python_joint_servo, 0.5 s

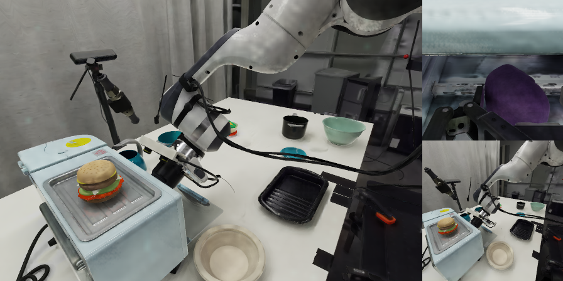R joints -5 49 17 -96 77 131 43, 671 283 87, 15 88 -46, 99 -17 0, 88. Camera 291 501 488, 49 -74 -46, -84 -54 -3
arm.servo_j([-0.086, 0.858, 0.291, -1.674, 1.338, 2.287, 0.750])
arm.gripper.move(0.088)

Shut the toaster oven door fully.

arm.servo_j([-0.173, 0.758, 0.248, -1.773, 1.293, 2.187, 0.738])
